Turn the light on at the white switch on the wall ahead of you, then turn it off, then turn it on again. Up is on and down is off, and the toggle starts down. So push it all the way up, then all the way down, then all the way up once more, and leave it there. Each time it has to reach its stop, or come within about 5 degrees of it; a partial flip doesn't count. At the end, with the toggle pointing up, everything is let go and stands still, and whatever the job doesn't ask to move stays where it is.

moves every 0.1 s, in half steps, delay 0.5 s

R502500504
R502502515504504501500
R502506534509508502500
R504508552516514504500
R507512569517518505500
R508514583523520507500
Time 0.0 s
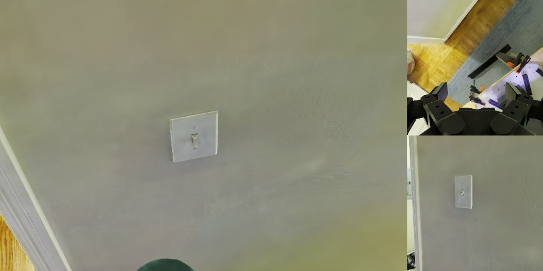C554 R493698294500600499582499442085

R510514596524524509500
R511512604529526510500
R514510610532528513500
R514510613535528515500
R515508614536528517500
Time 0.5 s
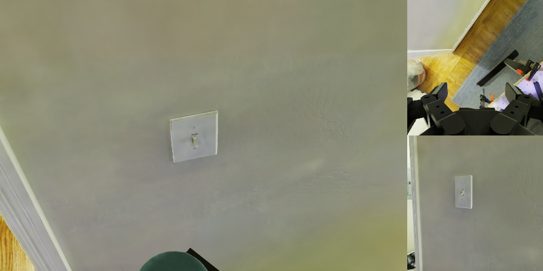C554 R494699305498600509576507436085

R515504614536526520500
R515500608538526521500
R515496603536524522500
R513494596536522522500
R513492587538518524500
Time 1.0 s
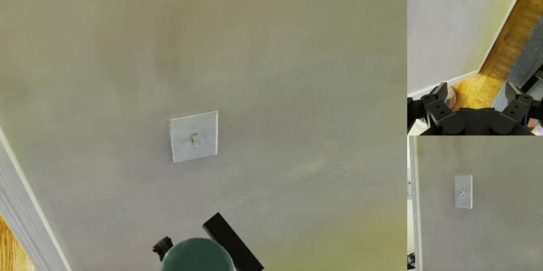C554 R497700329494594535561531427085

R509490576537516525500
R507488563534514525500
R504488555532512524500
R503490544531510523500
R500490535529506521500
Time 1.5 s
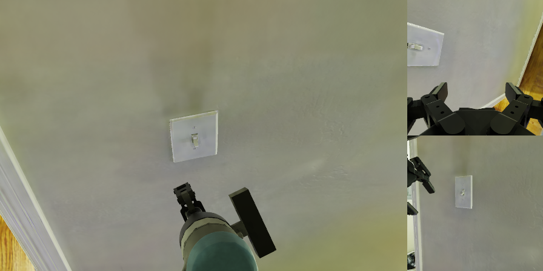C554 R500697353489577563540561432085

R498492526525504520500
R495494517522502517500
R496496510518502516500
R495498506515500513500
R497500503512500511500
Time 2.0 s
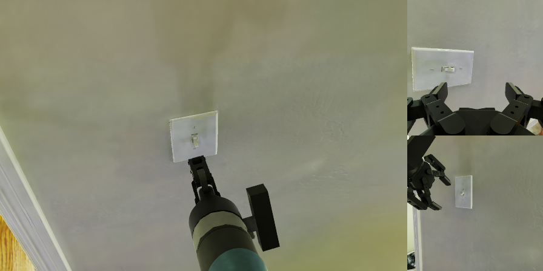C554 R502693367485554583522583449085

R496504502509500508500
R499506499505500507500
R499508499
R500508497
R500508497
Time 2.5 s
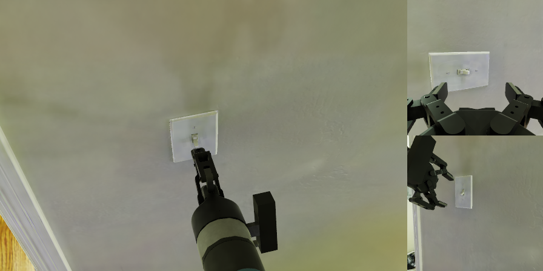C554 R501690371480538591511593464085

R500508497
R500506500
hold
hold
hold
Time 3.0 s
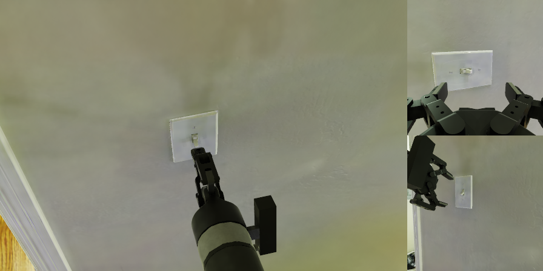C554 R500689371479534592508594467085

hold
R499500513514500502460
R500500524527500506460
R500502524527500506460
R498500526529500507460
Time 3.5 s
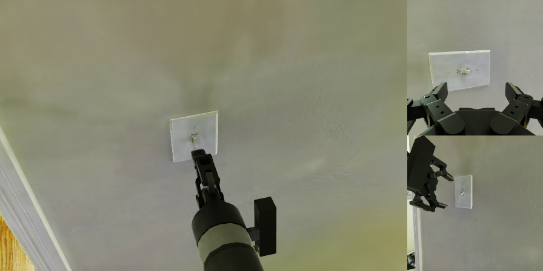C554 R500690371479534592507594467085

R498498526530500506468
R497500527529500507479
R498500523527498506494
R498500523526498507500
R500500524527500506500
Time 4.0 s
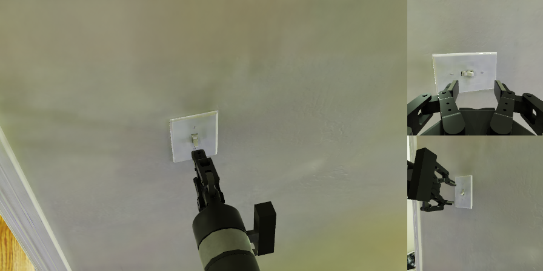C554 R500691374478521595505598480048

R499500518519500503500
R498500517511500502500
R499500516507500501500
R498500517507500501500
R499502516507500501500
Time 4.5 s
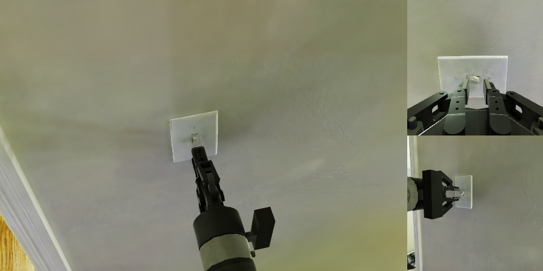C554 R500691380477498597499600502022

R498498511
R499492507
R499486501
R500484500
R500480497
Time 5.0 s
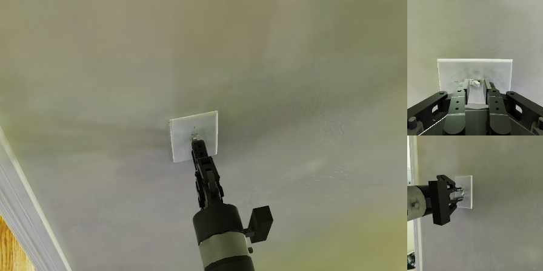C554 R500691383477489597498599510022

R501480496
R500476497
R500476497
R499482499
R499488499
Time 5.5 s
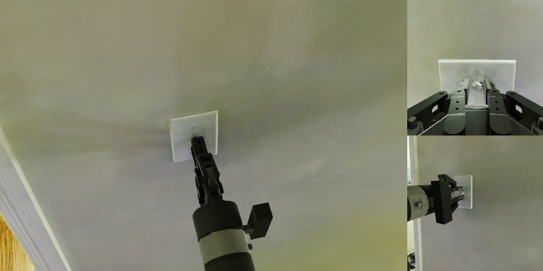C554 R500690384477488597497599511022

R500492500
R500492500
R500494500
hold
hold
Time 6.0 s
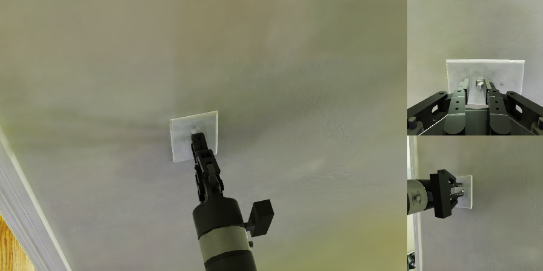C554 R500687384477488597497599511022

hold
R499504501489500498500
R500510503477500495500
R499514504469500493500
R499514504470500492500
R499510501478500494500
R500508497490500496500
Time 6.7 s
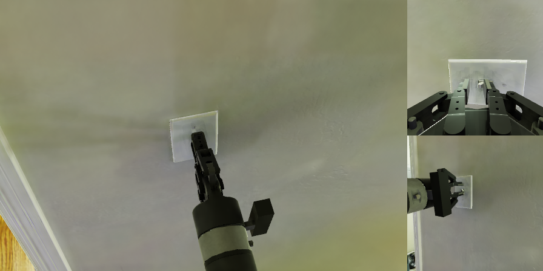C554 R500686384477489597497599511022

R498510496
R500512497
R500512497
R501514499
R501514499
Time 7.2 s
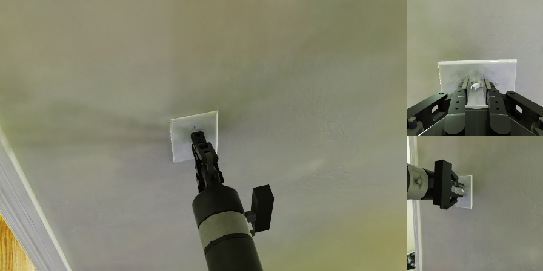C554 R500688385477508597502600492022

R501514499
R501516499
R501516499
R501516499
R501516499
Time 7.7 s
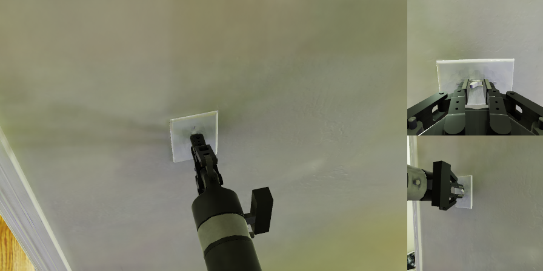C554 R500689384477508597502600492022

R501516499
R501516501
R501516501
R501518501
R501516499
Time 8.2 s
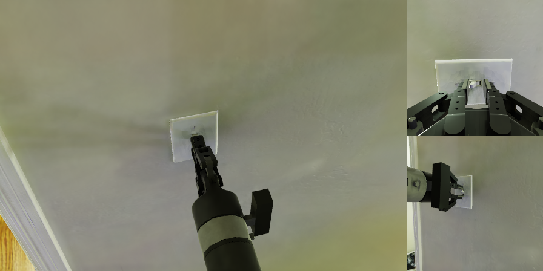C554 R500689384478508597502600492022

R500516500
R500512500
R500512500
R500510500
R500508500
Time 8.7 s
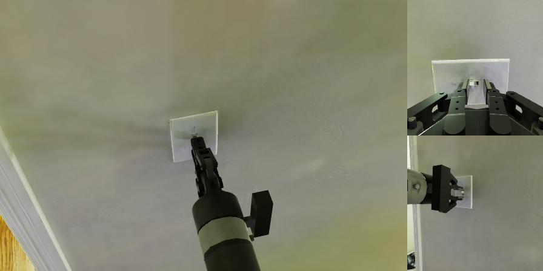C554 R500691384478508597502600492022

R501506501
hold
hold
hold
hold
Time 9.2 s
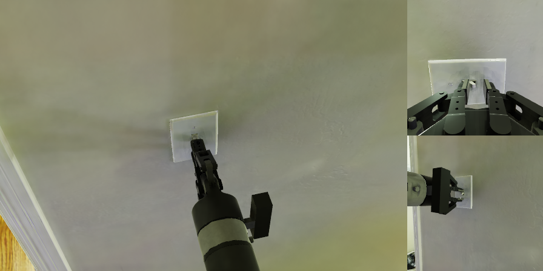C554 R500692384477509597502600492022

R500496500511500502500
R500490503523500505500
R500488503533500508500
R500486506532500510500
R500488503520500508500
R500486500509500502500
R500486497
R501482496
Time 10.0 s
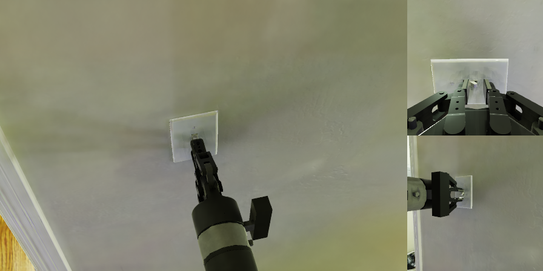C554 R500691384477500597501600500022

R500478497
R500476497
R500482497
R500486497
R501490499
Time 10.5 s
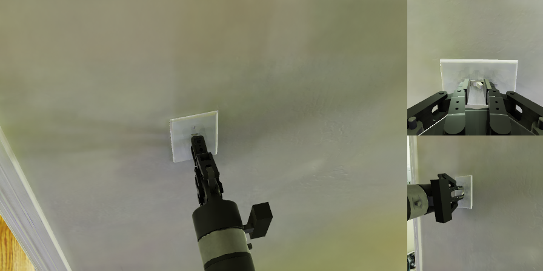C554 R500689384478488597497599512022

R500492500
R500494500
R499494499
R500494500
hold
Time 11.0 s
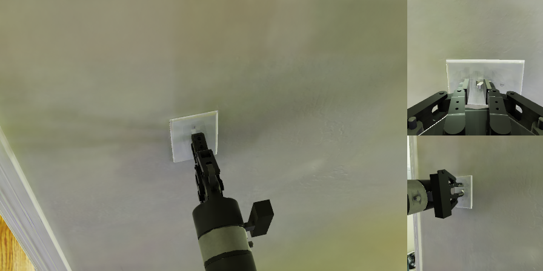C554 R500687384478488597497599512022

hold
hold
hold
R502492489500500500540
R506484476500500500540
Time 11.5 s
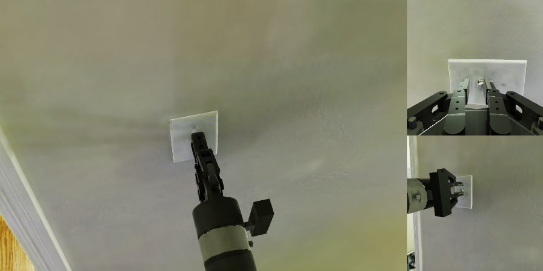C554 R500686384478488597497599512022

R511472456500500500540
R513466444500500500540
R514462437500500500537
R514462437500500500525
R512470451499500501513
R510478463
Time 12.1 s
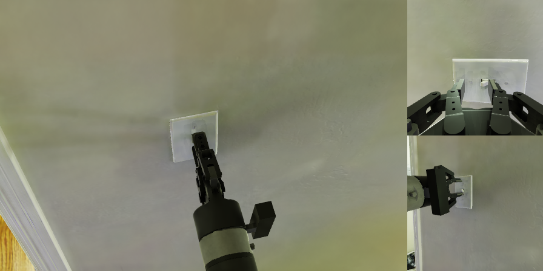C554 R501684381478488597497599512042

R505492483
R502498491
hold
hold
hold
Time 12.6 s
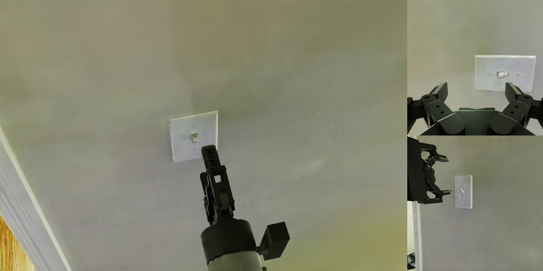C554 R503676369478488597497599512085

hold
hold
hold
hold
hold
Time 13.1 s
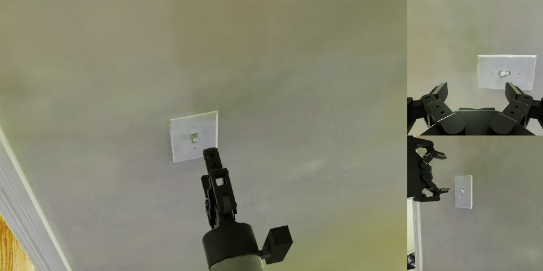C554 R504675367478488597497599512085

hold
hold
hold
hold
hold
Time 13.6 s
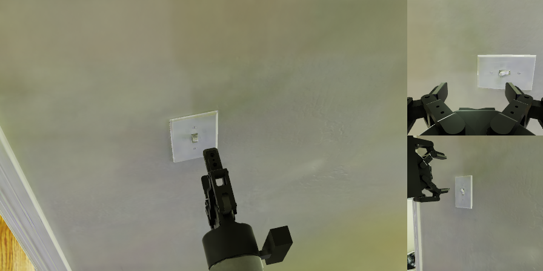C554 R504675367478488597497599512085

done
